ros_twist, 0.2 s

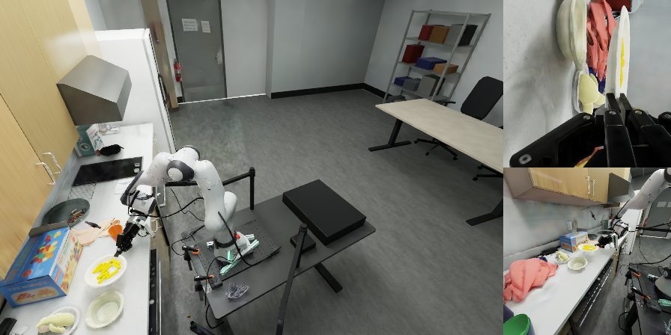R 531 -107 309, 62 76 -20, 15 14 98, 6. Camera 318 881 1377, -40 -71 -58, -87 49 0

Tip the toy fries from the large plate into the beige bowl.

twist: {linear: {x: -0.041, y: 0.120, z: -0.012}, angular: {x: 0.03, y: 0.03, z: 0.46}}
gripper: {position: 0.000}
